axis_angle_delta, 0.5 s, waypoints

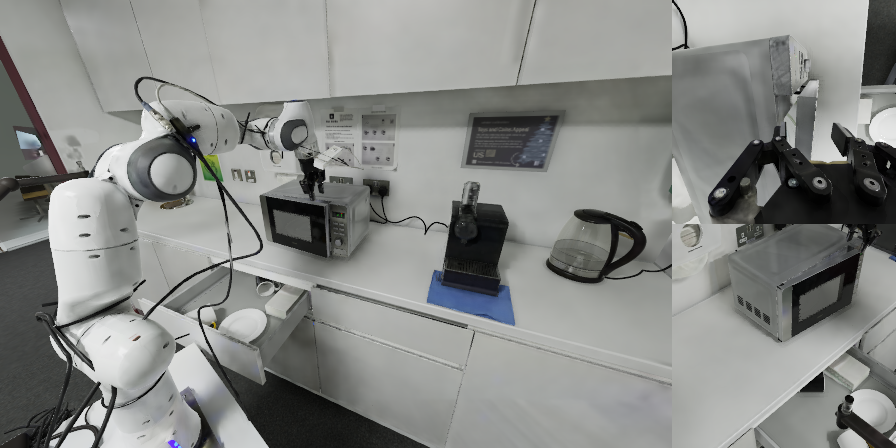R 682 148 291, 25 5 -97, -95 -20 -25, 58. Camera 43 -552 594, 66 63 -41, 68 -74 -4

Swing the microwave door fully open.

position: 0.4 0.0 -5.5; rotation: -0.40 0.82 -0.41 0.6; gripper: 5.8
